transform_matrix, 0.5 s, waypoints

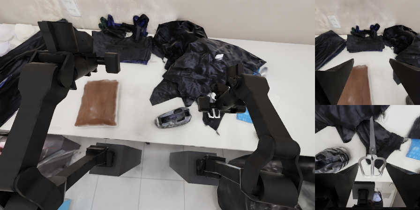R 252 -254 107, 2 -1 -100, 5 -100 1, 64. L 354 235 286, 78 1 -63, 0 -100 -1, 86. Camera 39 -2 667, 36 2 -93, 9 -100 1
right matrix: 0.999 0.049 0.020 0.252 0.049 -0.999 -0.009 -0.254 0.019 0.010 -1.000 0.107; gripper: 0.064
left matrix: 0.630 0.004 0.777 0.354 -0.008 -1.000 0.012 0.235 0.776 -0.014 -0.630 0.286; gripper: 0.086

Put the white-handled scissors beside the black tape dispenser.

right matrix: 0.996 0.093 0.018 0.170 0.093 -0.996 -0.005 -0.214 0.018 0.006 -1.000 0.072; gripper: 0.058
left matrix: 0.629 0.005 0.777 0.354 -0.008 -1.000 0.013 0.235 0.777 -0.014 -0.629 0.286
